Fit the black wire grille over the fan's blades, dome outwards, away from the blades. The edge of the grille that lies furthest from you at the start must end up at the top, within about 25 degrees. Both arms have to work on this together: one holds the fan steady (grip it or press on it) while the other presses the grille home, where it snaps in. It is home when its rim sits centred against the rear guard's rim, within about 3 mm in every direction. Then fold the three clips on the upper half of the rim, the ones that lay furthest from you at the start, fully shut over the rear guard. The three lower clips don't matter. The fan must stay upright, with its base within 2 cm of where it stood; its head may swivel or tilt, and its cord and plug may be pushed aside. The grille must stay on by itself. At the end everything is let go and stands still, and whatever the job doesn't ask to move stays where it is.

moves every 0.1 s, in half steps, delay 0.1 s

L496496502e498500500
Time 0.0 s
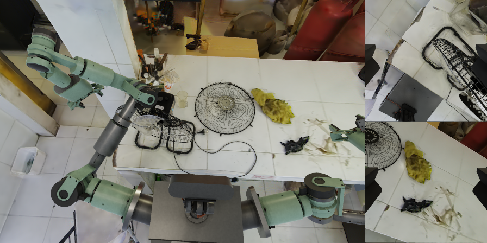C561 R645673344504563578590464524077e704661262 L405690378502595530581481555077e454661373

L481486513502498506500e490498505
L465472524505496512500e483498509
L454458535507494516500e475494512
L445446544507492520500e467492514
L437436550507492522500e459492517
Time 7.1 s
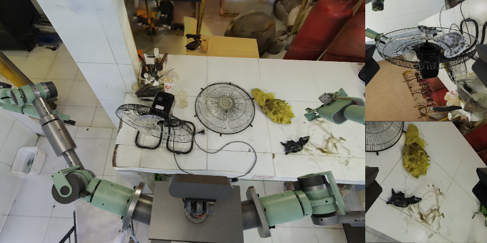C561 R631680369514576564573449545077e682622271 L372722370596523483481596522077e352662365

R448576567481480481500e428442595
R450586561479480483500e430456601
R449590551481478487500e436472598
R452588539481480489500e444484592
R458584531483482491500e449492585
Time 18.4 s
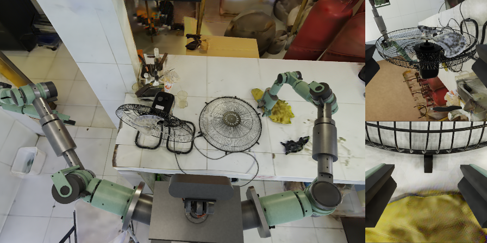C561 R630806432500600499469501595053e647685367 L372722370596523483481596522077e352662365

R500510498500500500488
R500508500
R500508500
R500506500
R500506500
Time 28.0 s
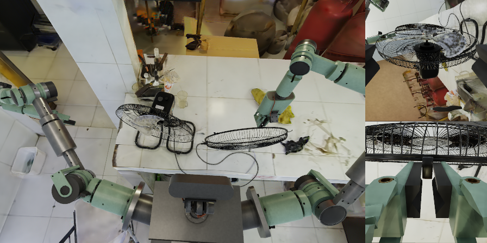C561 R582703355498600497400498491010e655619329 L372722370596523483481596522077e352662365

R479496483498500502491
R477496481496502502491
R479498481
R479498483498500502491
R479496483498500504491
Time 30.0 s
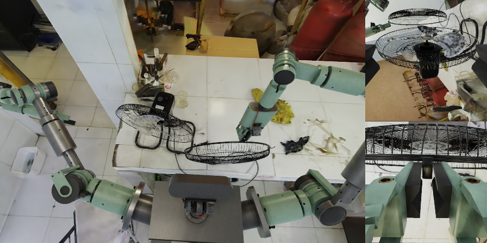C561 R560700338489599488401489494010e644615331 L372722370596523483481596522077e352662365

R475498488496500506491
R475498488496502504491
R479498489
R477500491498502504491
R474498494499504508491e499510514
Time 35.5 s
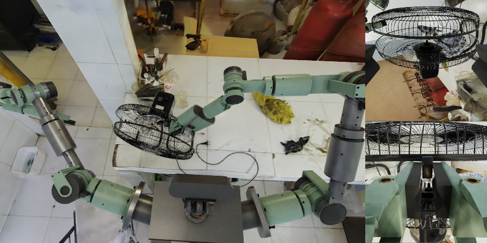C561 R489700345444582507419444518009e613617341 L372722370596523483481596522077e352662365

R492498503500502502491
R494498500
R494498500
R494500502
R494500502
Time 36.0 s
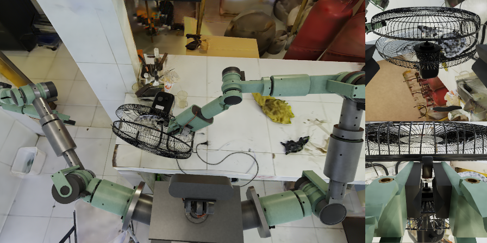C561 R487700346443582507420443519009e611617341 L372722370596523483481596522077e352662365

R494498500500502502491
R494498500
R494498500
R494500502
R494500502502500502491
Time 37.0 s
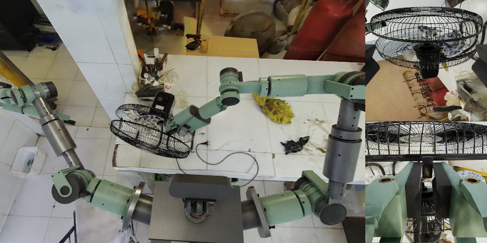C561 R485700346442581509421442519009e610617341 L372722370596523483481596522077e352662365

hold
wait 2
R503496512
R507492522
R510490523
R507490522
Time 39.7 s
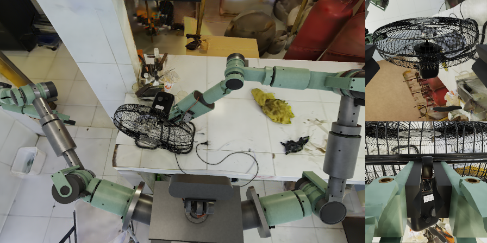C561 R489697359442581509421442519009e614621346 L372722370596523483481596522077e352662365

R498504502
R498504502
R498504502
R498504500
R498504500
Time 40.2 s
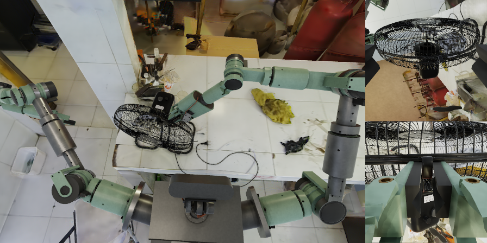C561 R488697360442581509421442519009e614621346 L372722370596523483481596522077e352662365

R498502502
hold
hold
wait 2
L498504498500498500500e496498496
L496512496498492502500e487494487
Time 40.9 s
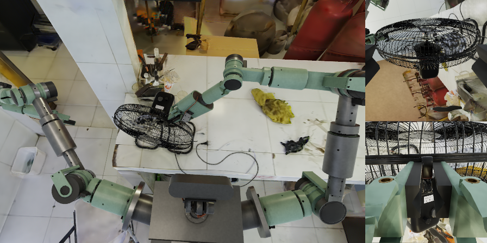C561 R488698360442581509421442519009e613622346 L372723370596523483481596522077e352661364

L494522492496486502500e474488474
L491532489496482500500e459486461
L495542484494476498500e449488447
L505552482490474499500e444490439
L519564477490476495500e435498430
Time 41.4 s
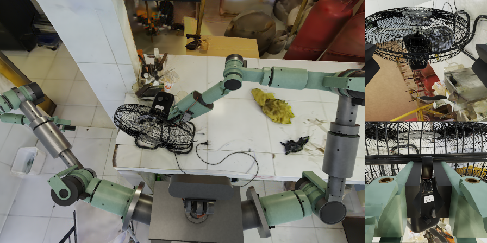C561 R488698360442581509421442519009e613622346 L371731367597524498477596514077e342659355

L536570474489480491500e431514424
L560574472489482489500e433528420
L586572472489486485500e437542422
L611564475491492483500e443560427
L633554477493500482500e450574433
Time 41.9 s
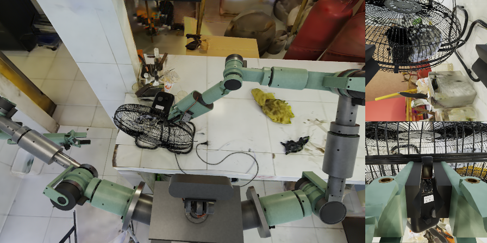C561 R488698360442581509421442519009e613622346 L387751360598515512485599499077e326666335

L649536480499506482500e460584444
L657520484503508484500e471590458
L663498486505508484500e482596471
L660480488511510483500e493596482
L643470487513510485500e502592494
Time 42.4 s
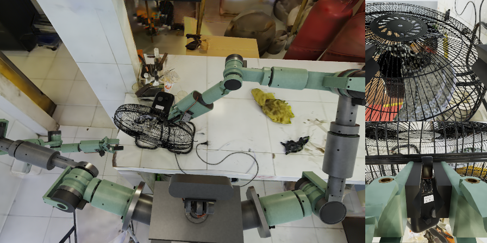C561 R488698360442581509421442519009e613622346 L428757354600500506500600499077e317688323

L631462488515510487500e508584501
L612454491515508489500e512570507
L588456490513506491500e513556509
L562466492510504493500e513542509
L536480496506502496500e508526505
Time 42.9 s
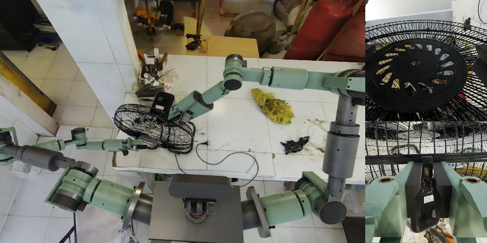C561 R488698360442581509421442519009e613622346 L457747351599490498510599511077e319707323

L512492499e504510504
hold
hold
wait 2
R498500500 L504498502
L506498506
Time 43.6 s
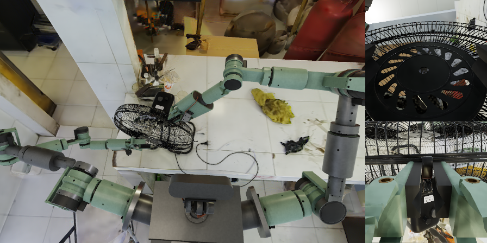C561 R488698360442581509421442519009e613622346 L460745351599489497512598513077e320710324

R498500500 L506498506
L504498506
R496498500 L504498504
R496498500 L504498504
L504500504e505494512
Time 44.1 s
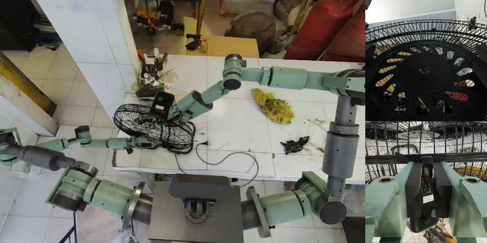C561 R487698360442581509421442519009e613622346 L462745352599489497512598513077e320711325

L502500504e505492514
L502498504
L500498504
L500498504
L502500504
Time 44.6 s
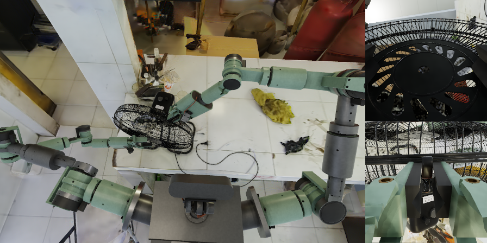C561 R487698360442581509421442519009e613622346 L462745353599489497511598513077e321710327

L502500504
L500500504
L500500504
L502500504e505492512
L502500506e505490514
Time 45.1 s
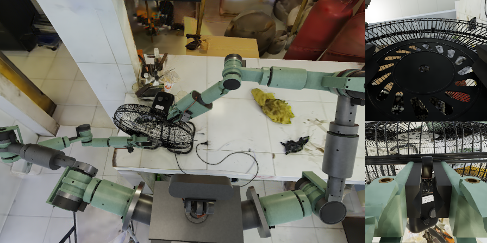C561 R487698360442581509421442518009e613622346 L462744353599489496512599513077e321710327

L502498506
L500498506
L500498504
hold
hold
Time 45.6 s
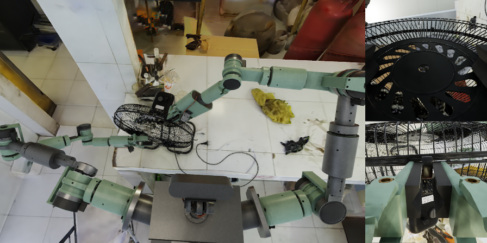C561 R487697360442581509421441519009e613622346 L463744354599489496511598513077e322709329

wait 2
L500500502
hold
L500500502
R500500500500500500514
R500500500500500500506 L500500502
R500500500500500500518 L502500504
R500500500500500500512 Le505492512
R505494508496496502510 Le503490512
R511488517494492504500
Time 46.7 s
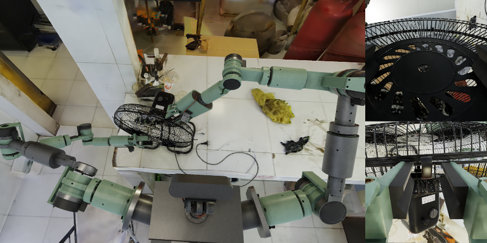C561 R487696360441580507422441518027e614623347 L463744355599489496512598513077e322709330

R513488521492492505500
R511492517494494504500
R505498520494492504500
R502502524492490505500
R500504526490490507500
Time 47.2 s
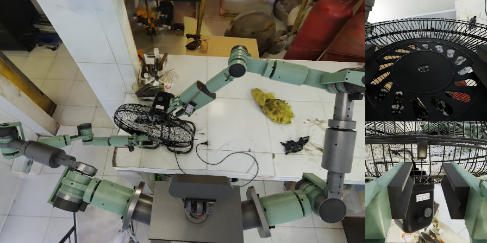C561 R489695366438578498423438515027e618631354 L463744355599489496512598513077e322708331

R500506526488490507500
R499504522490492507500
R495510520492492506500 Le503490510
R491514521494492506500 Le503490512
R489516521492494506500
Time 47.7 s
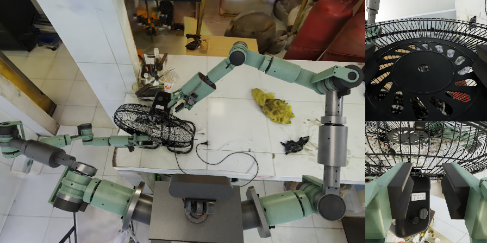C561 R489696372433574488425435513027e618642361 L463744355599489496512598513077e323707331

R489518517492494505500
R489516519492492505500
R491512513494494504500
R491516511496498504500
R489520511498498502500
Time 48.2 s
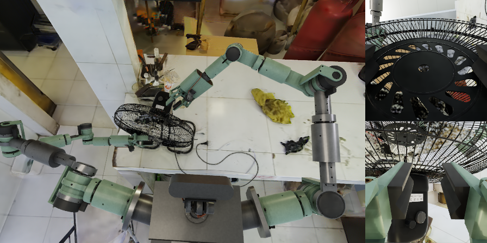C561 R486700377431569480428432512027e615651366 L463744355599489496512599513077e323707332

R487522511498496502500
R487522511498496502500
R487522511496498502500 Le503490510
R490516507 Le505488512
R490518507
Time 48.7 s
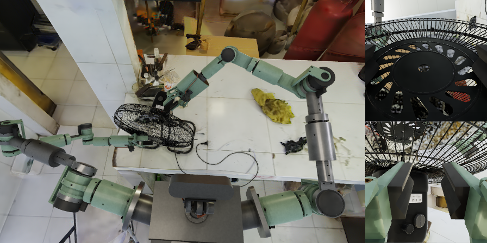C561 R482705380430568477429431512027e611657368 L463744355599489496512599513077e323706332

R488520507
R486524507
R486524507
R486522505
R488520505
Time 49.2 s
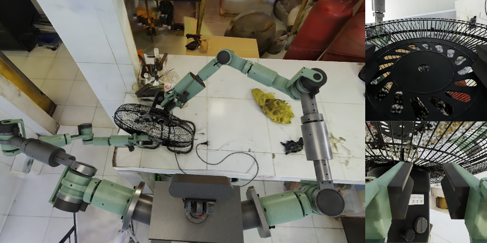C561 R479710382430567476429430512027e607661369 L463744355599489496512599513077e323706333

R490518503
R488516499
R488514499
R490512499 Le505488512
R490512499 Le505488512
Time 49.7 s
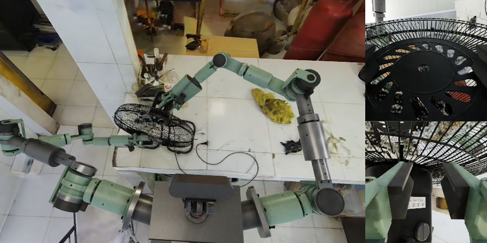C561 R476714382430567476429430512027e605663369 L463744355599489496512599513077e323706333

R492512499
R494510498
R494508500
R496506496
R497502492
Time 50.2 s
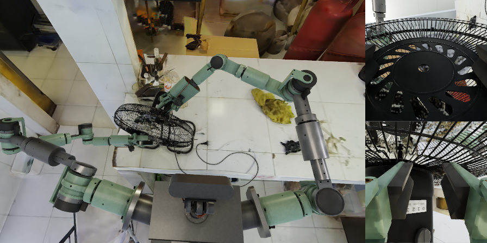C561 R474716382430567476429430512027e603664370 L463744355599489496512598513077e324705334

R498500494
R498502496
R498502494
R500502494
R500502496 Le503492510
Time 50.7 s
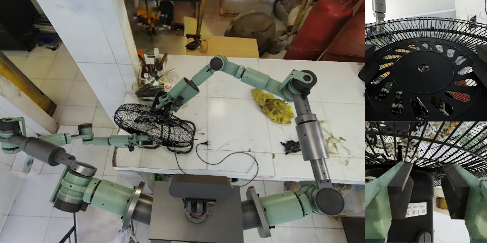C561 R473717381430567477429430512027e603664370 L463744355599489496512598513077e324704334

R500500496 L500500502e505490510
R500500496 L500498504
R500502496 L500498504
R500502496 L502500504
R500500496 L502500504
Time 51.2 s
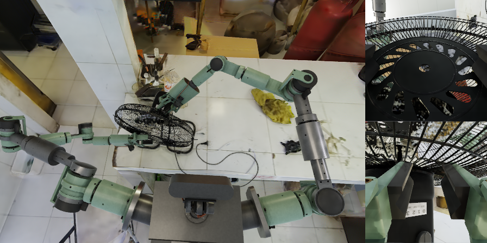C561 R473717381430567477429430513027e603664370 L463744356599489496512598513077e324703335

R498500496 L500500502
R498500496 L500500504
R500500496 L500500504
R500502494 L498500504
R500502494 L498500506
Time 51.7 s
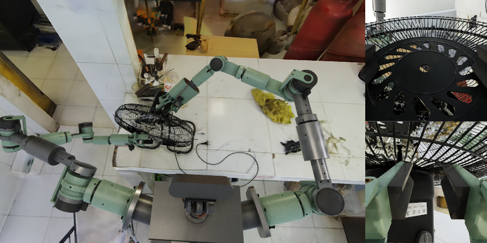C561 R473717381430567477429430513027e603664370 L463744356599489496512598513077e324703336

R500500496 L500500506
R500500496 L500500506
R500502494 L500500504e505492510
R500502496 L500500504e505492510
R500500496 L500500504
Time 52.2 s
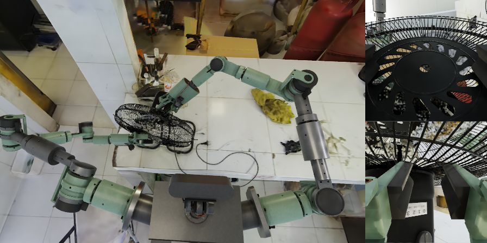C561 R473717381429567478429430513027e604664370 L463744356599489495512598513077e325703337

R500500496
R500502496 L498500504
R500500496 L498500504
R500500494
R500502494
R500500496
R500500496
R500502494 L500502504
R500502494
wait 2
R500500498 L500500502
L498500500
R500500498 L498502498
L500502498
hold
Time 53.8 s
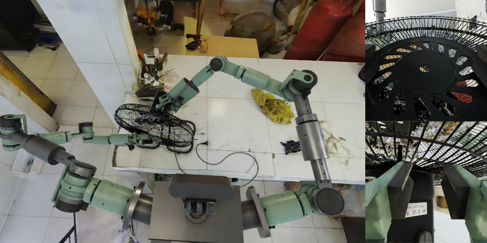C561 R473717381430567477429430513027e603664370 L463744356599489496512598513077e325703337

R500500498 L500500498
R500502500 L500500496
R500502500 L498502496
R502500500 L498502496
hold
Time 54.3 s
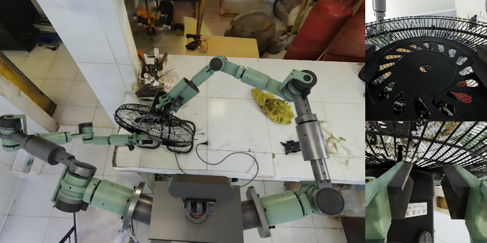C561 R473717381430567477429430513027e603664370 L463744356599489496512598513077e325702337

hold
Le505492510
Le505492510
hold
hold
